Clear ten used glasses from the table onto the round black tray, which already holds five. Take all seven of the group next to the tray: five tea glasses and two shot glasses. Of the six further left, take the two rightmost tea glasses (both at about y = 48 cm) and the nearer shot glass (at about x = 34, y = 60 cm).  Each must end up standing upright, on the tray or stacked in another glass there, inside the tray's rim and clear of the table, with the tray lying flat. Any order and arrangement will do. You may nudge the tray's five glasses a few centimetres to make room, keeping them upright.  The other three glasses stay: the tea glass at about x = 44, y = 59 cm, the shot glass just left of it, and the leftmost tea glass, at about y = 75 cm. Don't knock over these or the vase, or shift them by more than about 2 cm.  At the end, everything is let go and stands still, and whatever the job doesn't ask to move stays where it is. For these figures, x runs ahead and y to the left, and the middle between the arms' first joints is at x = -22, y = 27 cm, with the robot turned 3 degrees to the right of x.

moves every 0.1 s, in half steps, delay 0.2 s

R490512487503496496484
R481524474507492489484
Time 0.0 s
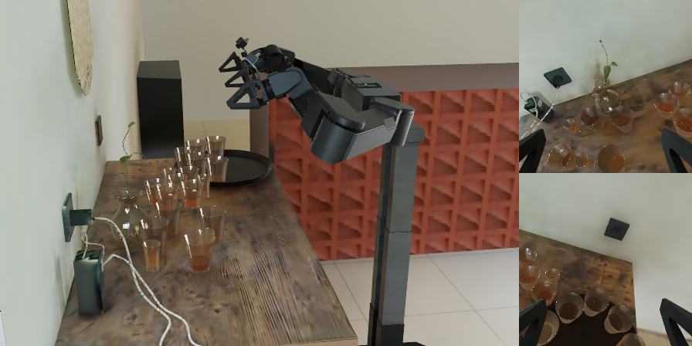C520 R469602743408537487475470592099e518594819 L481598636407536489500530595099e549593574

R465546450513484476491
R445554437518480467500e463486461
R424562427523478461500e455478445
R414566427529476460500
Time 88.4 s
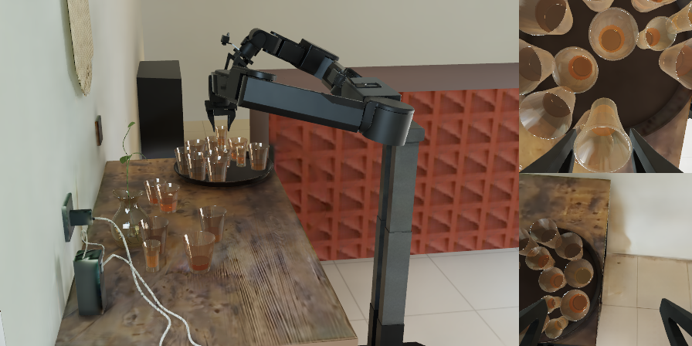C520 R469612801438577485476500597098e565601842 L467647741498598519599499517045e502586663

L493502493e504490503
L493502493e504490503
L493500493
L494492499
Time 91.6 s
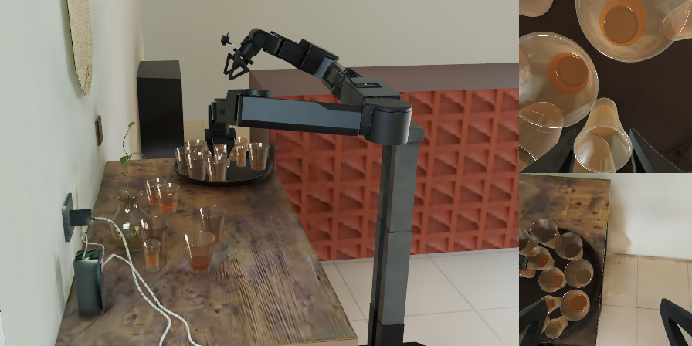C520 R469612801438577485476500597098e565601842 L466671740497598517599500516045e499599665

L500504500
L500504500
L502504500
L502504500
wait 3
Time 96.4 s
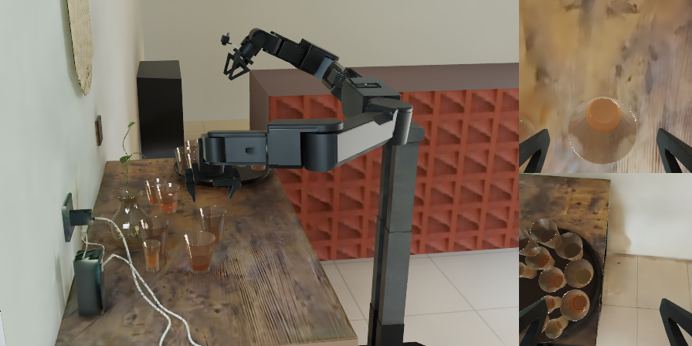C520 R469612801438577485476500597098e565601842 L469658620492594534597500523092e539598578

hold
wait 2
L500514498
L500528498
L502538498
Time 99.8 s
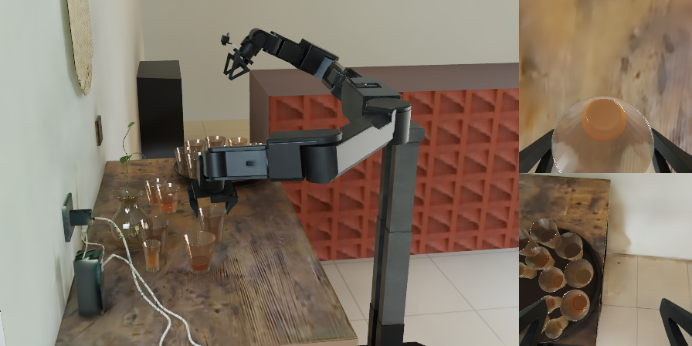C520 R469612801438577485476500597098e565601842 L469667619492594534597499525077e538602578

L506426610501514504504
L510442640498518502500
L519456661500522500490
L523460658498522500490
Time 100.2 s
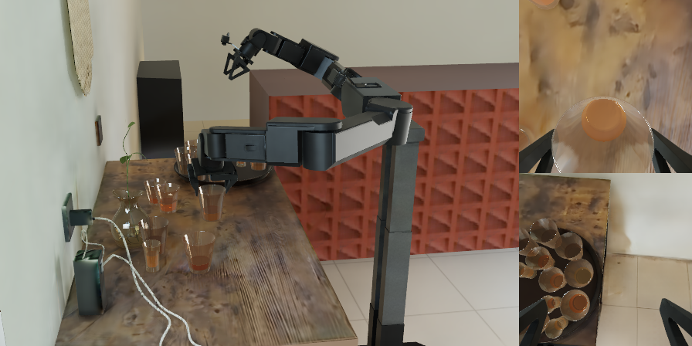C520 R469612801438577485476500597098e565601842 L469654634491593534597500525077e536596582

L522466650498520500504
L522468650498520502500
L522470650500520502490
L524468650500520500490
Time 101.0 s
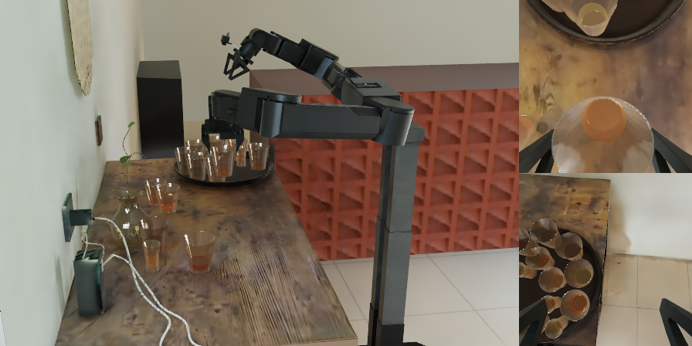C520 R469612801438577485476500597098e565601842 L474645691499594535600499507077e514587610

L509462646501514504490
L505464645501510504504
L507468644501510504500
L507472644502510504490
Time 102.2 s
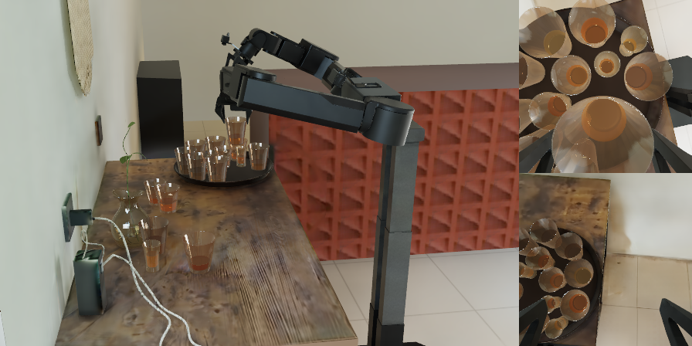C520 R469612801438577485476500597098e565601842 L479642750504593536599500489077e502586660

L505502505498502500490
L505502505
L503502506500500500504
hold
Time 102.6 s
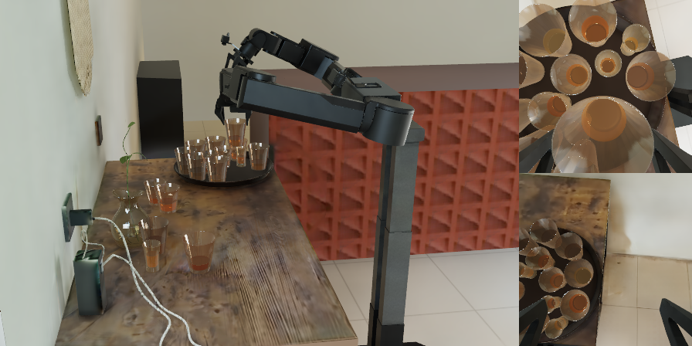C520 R469612801438577485476500597098e565601842 L479643750504593535599500489077e502586661

L500500500500500500490
hold
L500522500
L502544498500500500504
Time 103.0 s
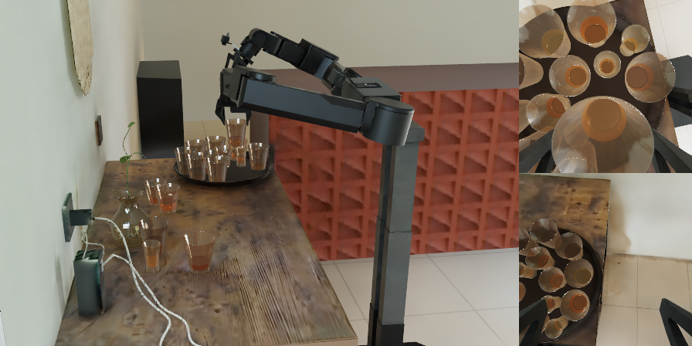C520 R469612801438577485476500597098e565601842 L479643750504594535599500489077e501587661

L505570495
L508574497498502498490
L512552498
L512540500e491536495
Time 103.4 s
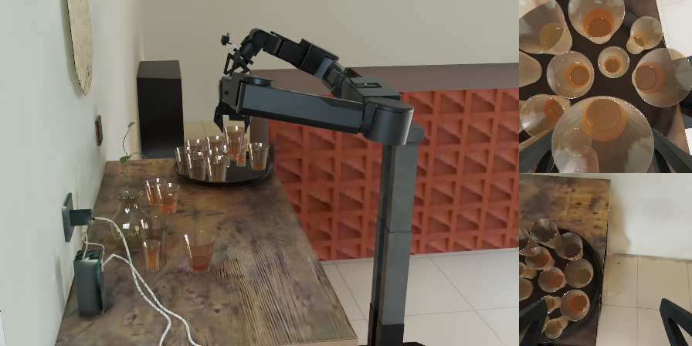C520 R469612801438577485476500597098e565601842 L478654750503594535600501491077e500592661

L512536502500504500504e491536495
L517534508503502496500
L511522505502502500490
L510516501
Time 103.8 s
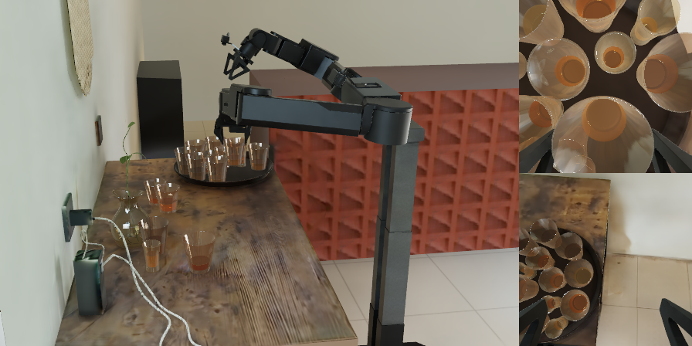C520 R469612801438577485476500597098e565601842 L478662750503594534600500491077e499597661

L510516501
L508518501500504500504
L508520501
L508516501500502498490e496524497
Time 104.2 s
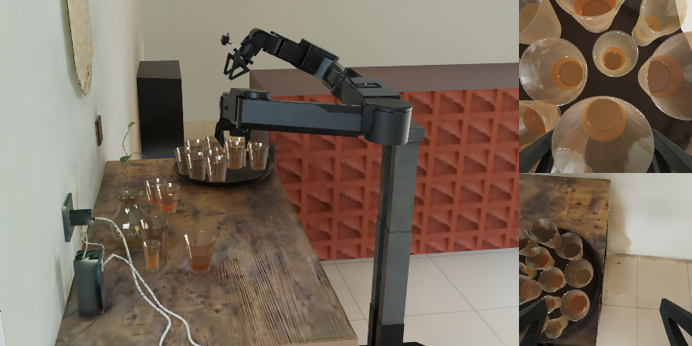C520 R469612801438577485476500597098e565601842 L478664750502594535600501490077e498600661

L508514501e495524495
L509512507504500498504
L504502503
L504498503502502500490
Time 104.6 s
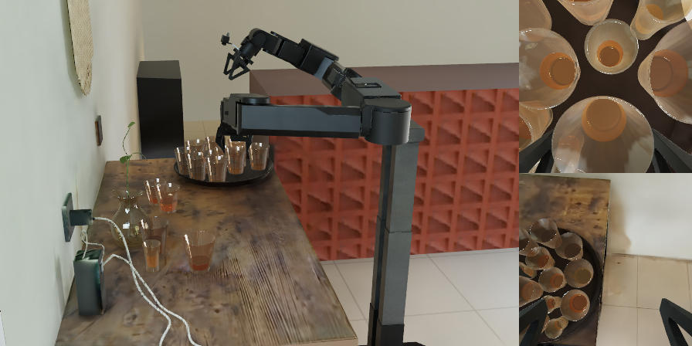C520 R469612801438577485476500597098e565601842 L479668749503594534599500490077e498603661

L504498501
L504498501
L504498503502500500504
L502498502
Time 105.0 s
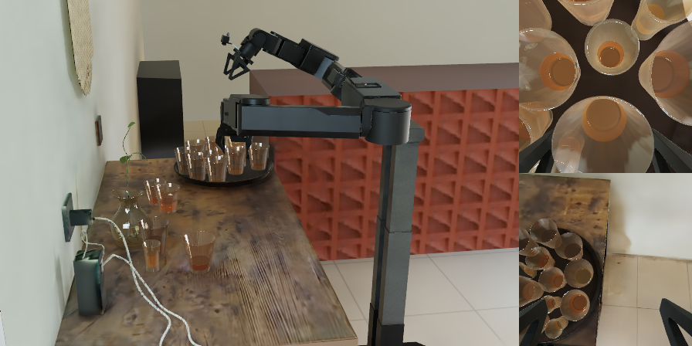C520 R469612801438577485476500597098e565601842 L479668749503594534599500490077e498604661

L502498502502502500490
hold
L500498500500500500504
hold
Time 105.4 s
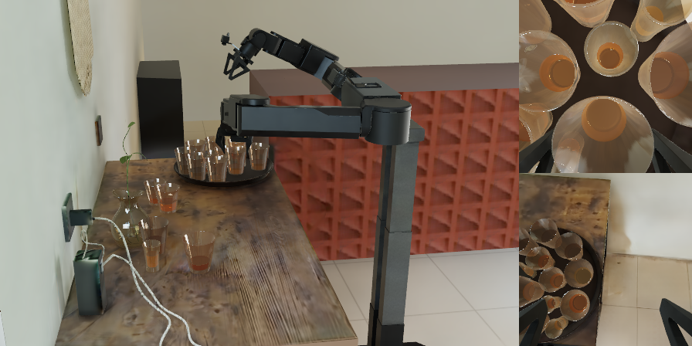C520 R469612801438577485476500597098e565601842 L479668750503594534599500489077e498604661

L500498500500500500490
L500500500500500500514
L502500500500500500506
hold
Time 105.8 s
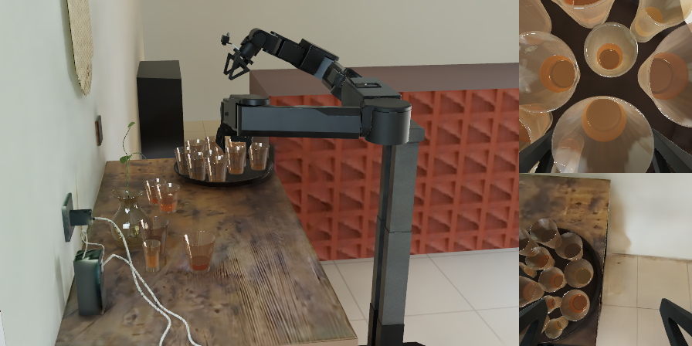C520 R469612801438577485476500597098e565601842 L479668750503594534599500489079e498604661

hold
hold
hold
hold
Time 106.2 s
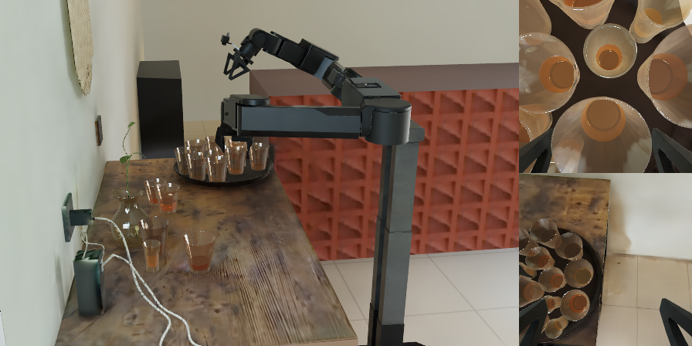C520 R469612801438577485476500597098e565601842 L479668750503594535599500489083e498604661

L500486498
L500470498
L493452495500498500500
L485438490
L459440461500486502500
L434450430498476500500
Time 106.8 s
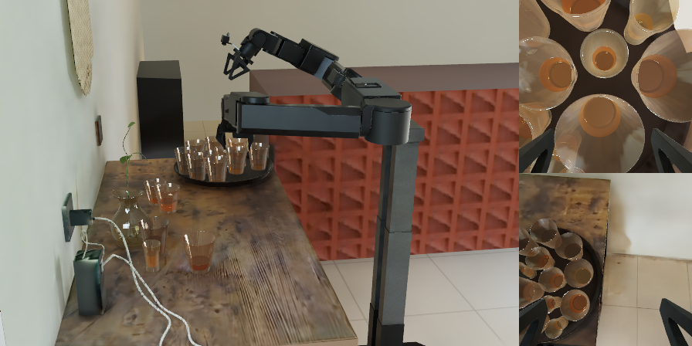C520 R469612801438577485476500597098e565601842 L480662750505594534599499489083e498601659

L410464397496466499500e502484425
L399468390494462499500e505486429
L399476392496460499500
L393478389496458501500
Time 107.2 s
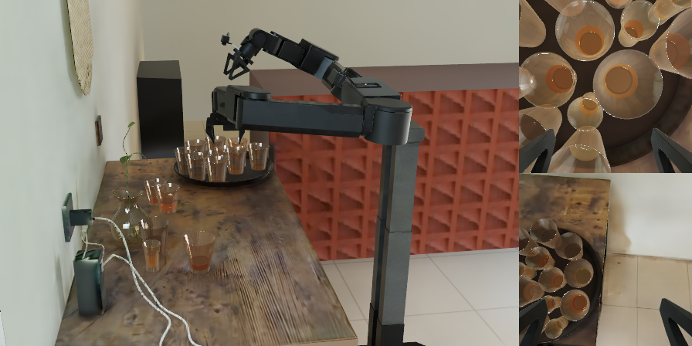C520 R469612801438577485476500597098e565601842 L468656735501595530600497506083e499597650

L394482383494458501500
L392486381492456499500
L393490379492458499500
L393492379494458501500e505484491
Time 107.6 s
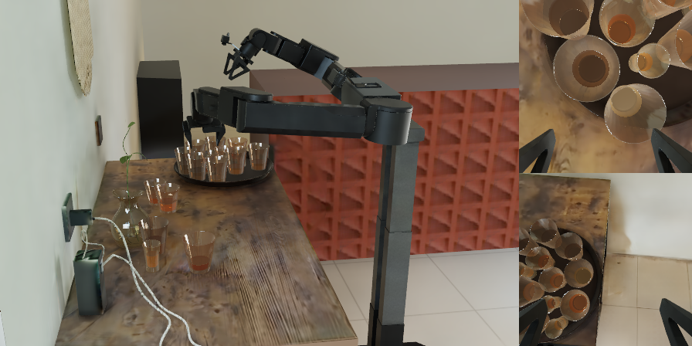C520 R469612801438577485476500597098e565601842 L450653715495596526595497531083e500596642

L393498375494456499500e502488502
L390500367488454502500
L405512389492458501500
L424524411496466501500
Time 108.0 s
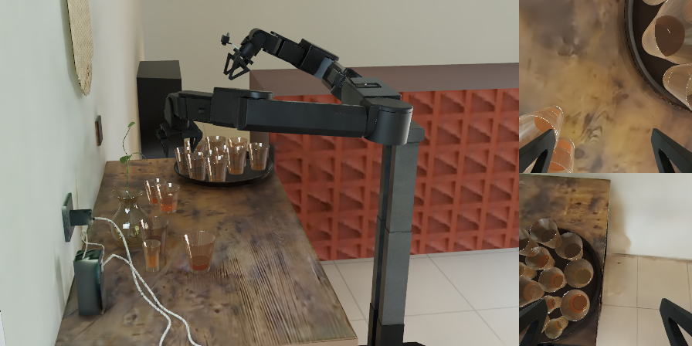C520 R469612801438577485476500597098e565601842 L432653693490598519584498554083e500595642

L454542454496478499500
L472548473496484497500
L486534488496490499500
L491524493498492500500
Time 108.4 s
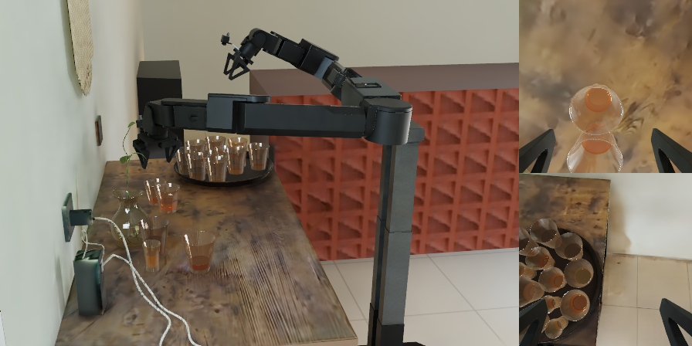C520 R469612801438577485476500597098e565601842 L421658681488598515574499567083e499599645

L496512497
L498508496
L498506496
L498506498
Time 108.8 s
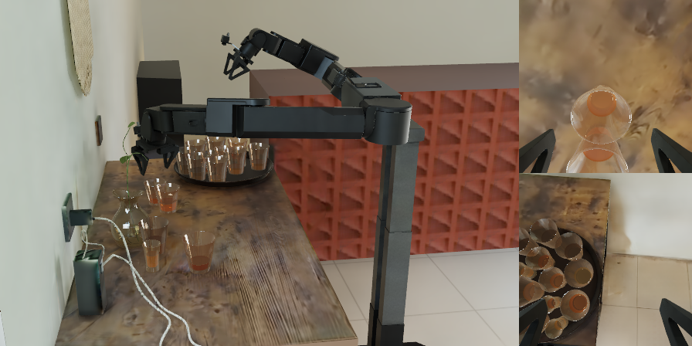C520 R469612801438577485476500597098e565601842 L421660680488598515572499569083e498601647

L498506498
L498506498
L500504500
hold
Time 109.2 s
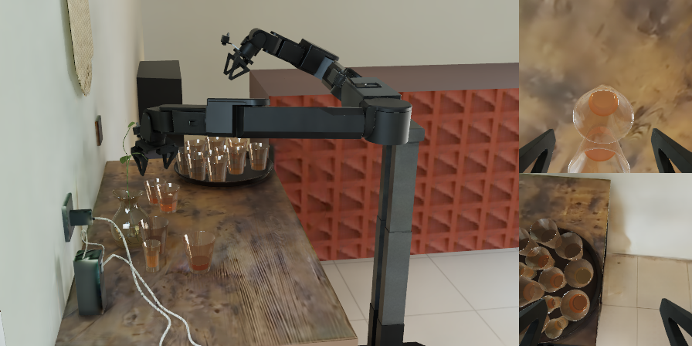C520 R469612801438577485476500597098e565601842 L420661680488598514572499569083e498601647

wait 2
L501514504
L498528502
L500538502
L500534498
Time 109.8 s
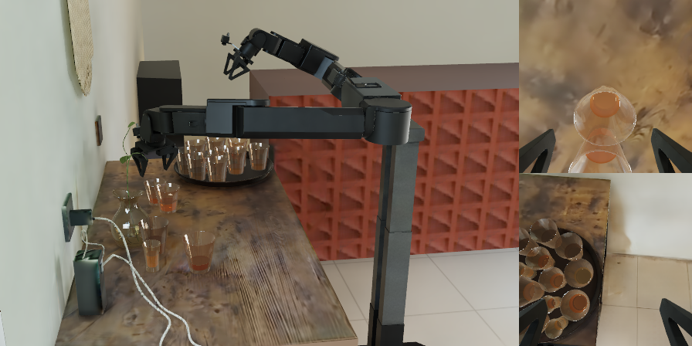C520 R469612801438577485476500597098e565601842 L420663681487598514573500569083e498602648

L497522494
L497514494
L498510496
L500512498
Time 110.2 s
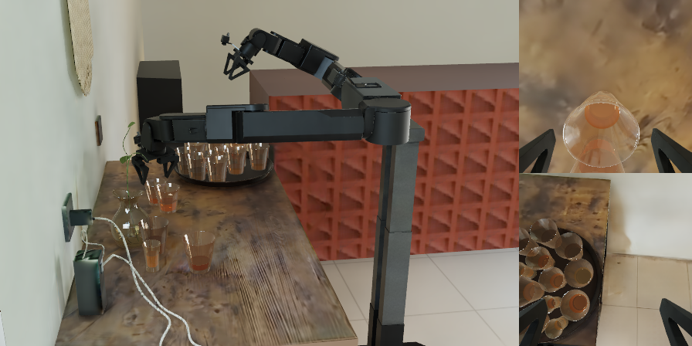C520 R469612801438577485476500597098e565601842 L420668681488598514573500569083e497606649

L499514496
L499516496
L499514496
L498506496
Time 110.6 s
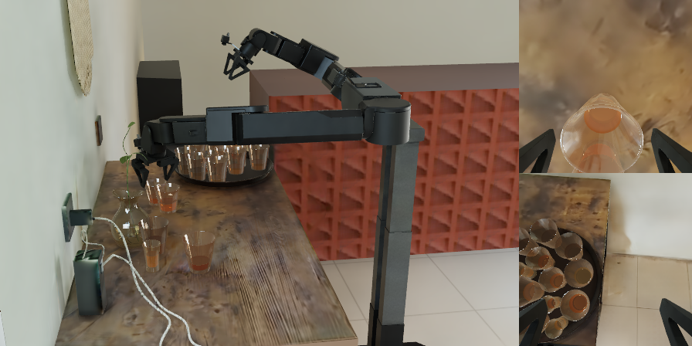C520 R469612801438577485476500597098e565601842 L420671681488598514572499569083e497607649

L498500498
L498498496
hold
L499498496
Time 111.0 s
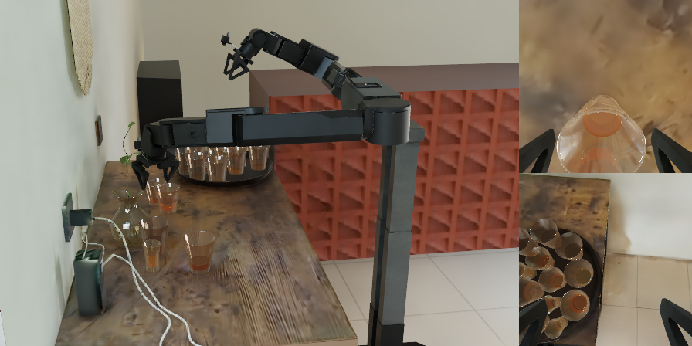C520 R469612801438577485476500597098e565601842 L420672681488598514572499569083e497608650

L499500496
hold
L499498496
hold
L498498496
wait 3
L500498498500498500478
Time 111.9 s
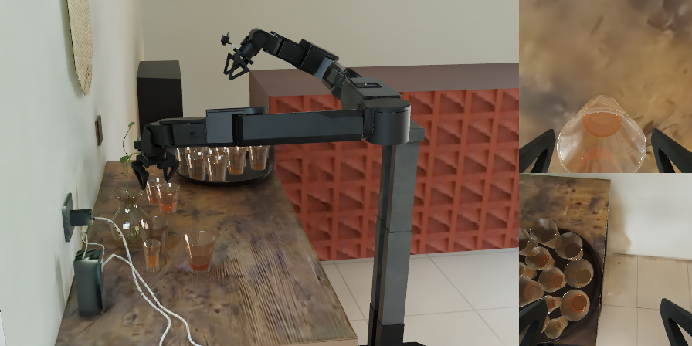C520 R469612801438577485476500597098e565601842 L420672681488598514572499569083e497608650

L500500498500498500478
L500500502500502500490
L500500502500502500492
L500500498500498500492
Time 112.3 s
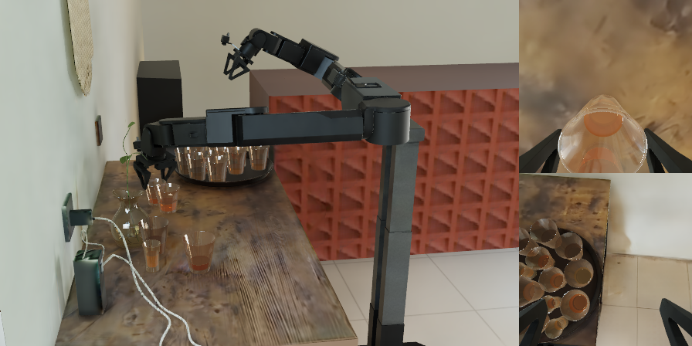C520 R469612801438577485476500597098e565601842 L420672681488598514572499569069e497608650

L500500498500498500492
L499498506
L497496510
L493480509
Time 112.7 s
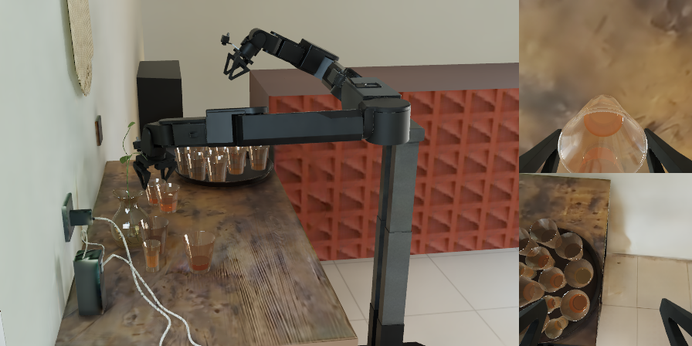C520 R469612801438577485476500597098e565601842 L420672680488598514572500569069e497608650

L496468513
L498450518
L499432522
L518410542503506506490
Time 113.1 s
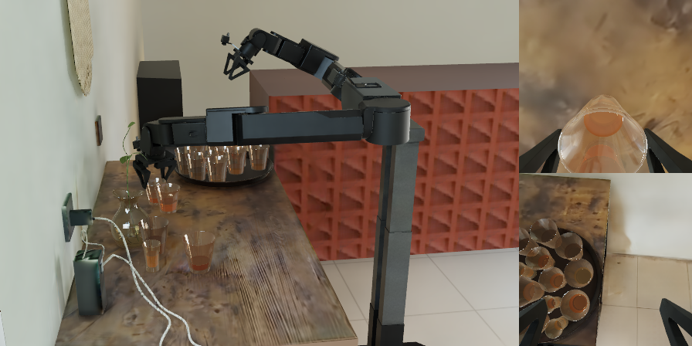C520 R469612801438577485476500597098e565601842 L420670680489599512571499570069e498605651

L539408553502508504490
L578420571504516499490
L593430577504516501490
L613446590502520500490e524428465
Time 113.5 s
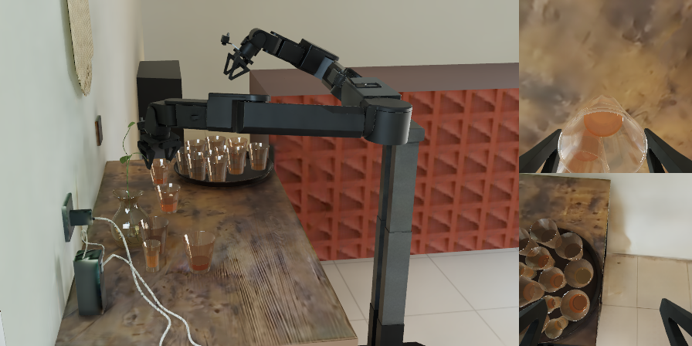C520 R469612801438577485476500597098e565601842 L425655688487598512571501571069e500595646

L619456595502520500490e523430487
L620466585494520503490
L621476581498516498490
L621480581500516498490
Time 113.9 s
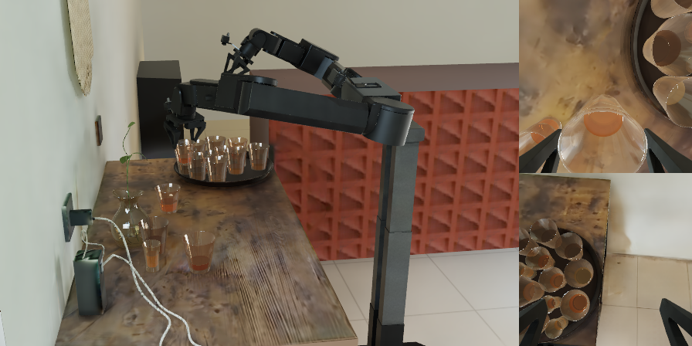C520 R469612801438577485476500597098e565601842 L446645706488598514576500565069e503584641

L623474589500518500490
L625470595500520502490
L628474602500520502490
L630484598500520500490
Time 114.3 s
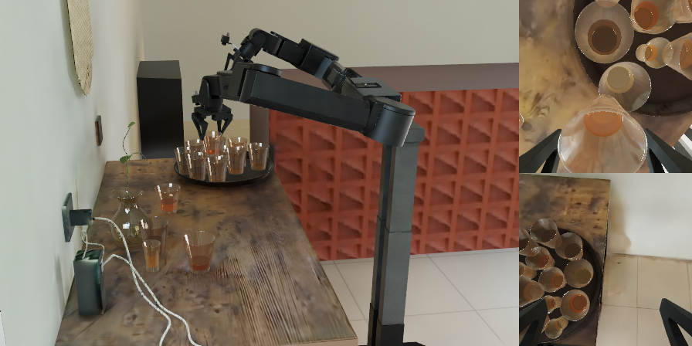C520 R469612801438577485476500597098e565601842 L466642719489598514579500561069e506577644

L625488593500518500490
L611498580500516500490
L598508570500516502490
L564524542500510500490e488526534
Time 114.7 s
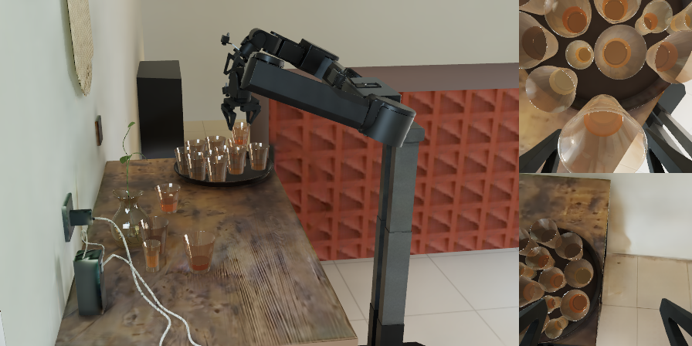C520 R469612801438577485476500597098e565601842 L488641736490598515584500555069e506574654

L539532523500508500490e484538518
L524532513503504496490
L519528506
L513514504
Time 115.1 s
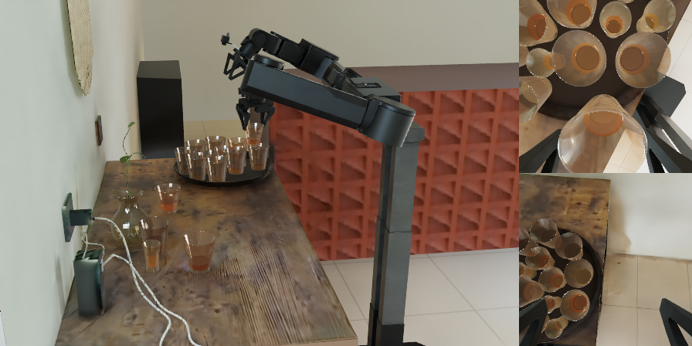C520 R469612801438577485476500597098e565601842 L495646741491598516585500552069e506577660

L509506505
L509502505
L509502505
L509502505
L509502505
L508502503
L504500501
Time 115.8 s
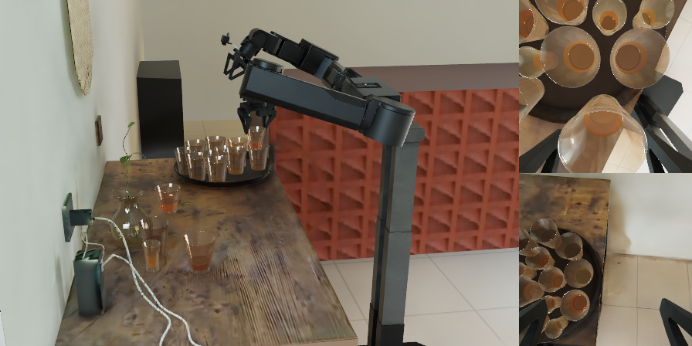C520 R469612801438577485476500597098e565601842 L496647742491598516586500551069e505579660

hold
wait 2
L500522500
L500544500
L506570497
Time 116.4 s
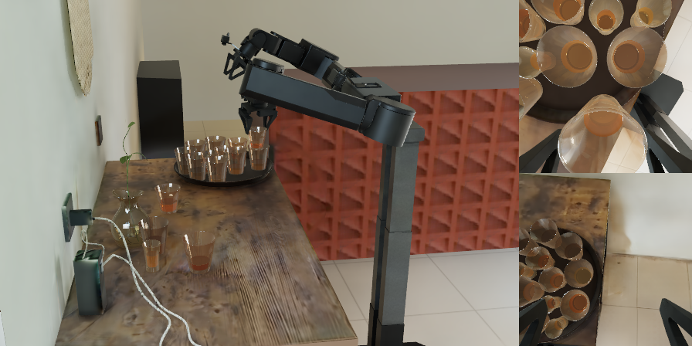C520 R469612801438577485476500597098e565601842 L496648742490598517586500551069e504580661

L508574497
L506550497
L504538498e488540500
L500536498e488540498
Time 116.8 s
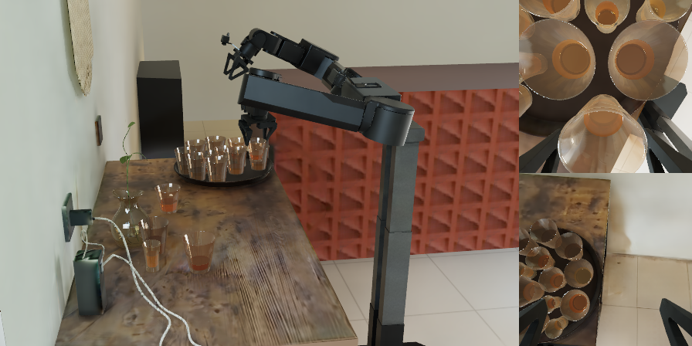C520 R469612801438577485476500597098e565601842 L497660742491598515586500551069e502586662

L508540501501500494490
L504526498
L500520498
L498518500
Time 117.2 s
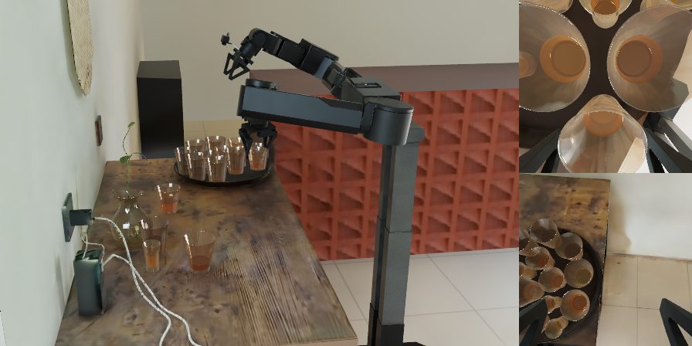C520 R469612801438577485476500597098e565601842 L497666742491598516586500551069e500592662

L500520500
L500520500e494528499
L500516500e494526497
L504516499
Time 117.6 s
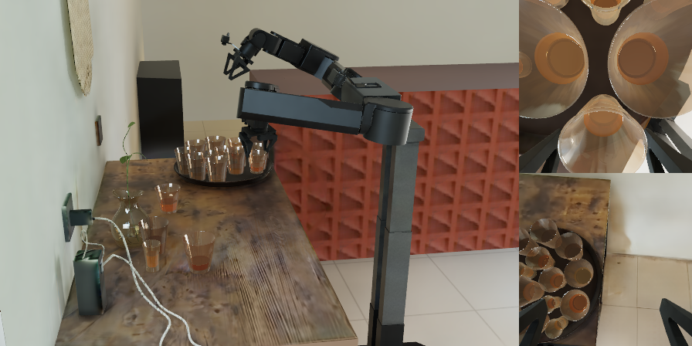C520 R469612801438577485476500597098e565601842 L496669742489598516587502550069e500594663

L498510500
L496508499
L496506499
L496502499
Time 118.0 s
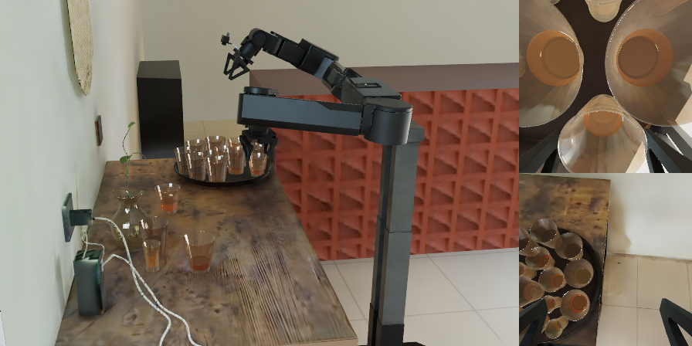C520 R469612801438577485476500597098e565601842 L497671742491598516587500550069e499597663

L496502499
L496502499
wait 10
L500500500500500500514
L500500500500500500506
hold
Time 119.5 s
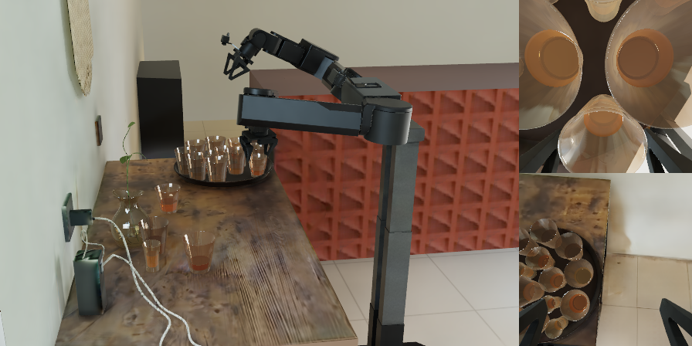C520 R469612801438577485476500597098e565601842 L497672742491598516586500550071e499598663

hold
hold
hold
hold
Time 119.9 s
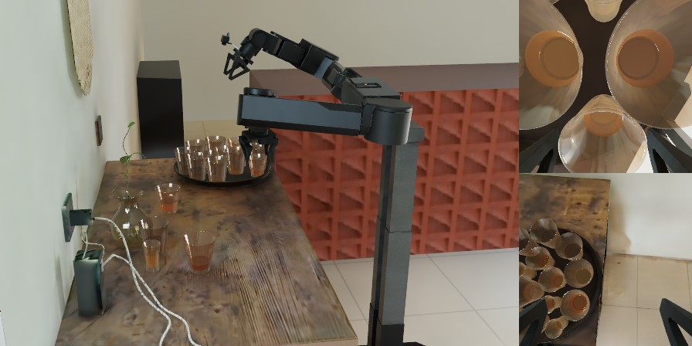C520 R469612801438577485476500597098e565601842 L497672742491598515586500550074e499597662

L500482500
L500466500
L493448493
L484432484
L453436450498498500517
L431446420496498499517
L408456397496494499510e509474400
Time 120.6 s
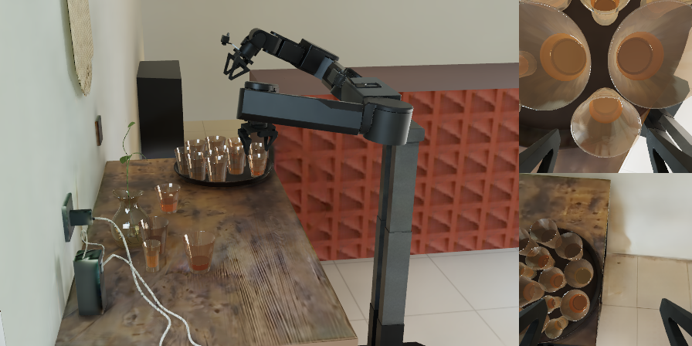C520 R469612801438577485476500597098e565601842 L495663739493599514588500547081e500592657

L396462386496492501500
L392472385496492501500
L394476383496494499500
L394482383494492499500
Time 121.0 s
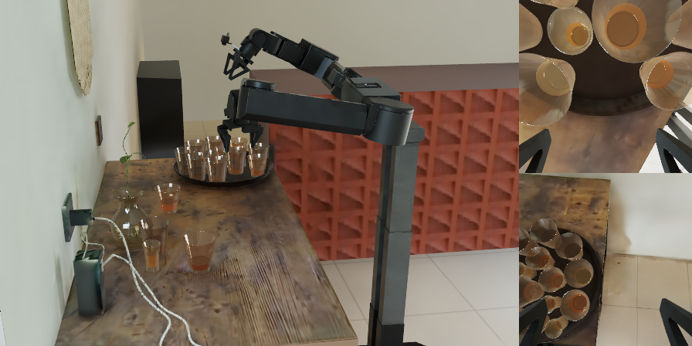C520 R469612801438577485476500597098e565601842 L479656719496599511589499546090e502589642

L391482379494492501500e518474455
L394484381496492501500e516474472
L391478375492490501500
L389484375494490499500
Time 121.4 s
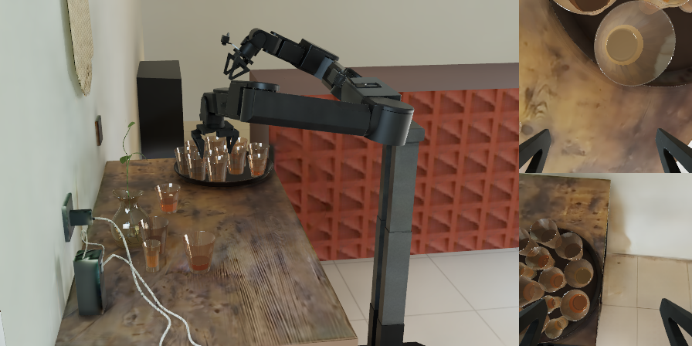C520 R469612801438577485476500597098e565601842 L461655698498600507589499545090e504587632

L391494375496490499500
L402510386496488501500e490516519
L414522396496488499500e485522536
L440524427492492499500
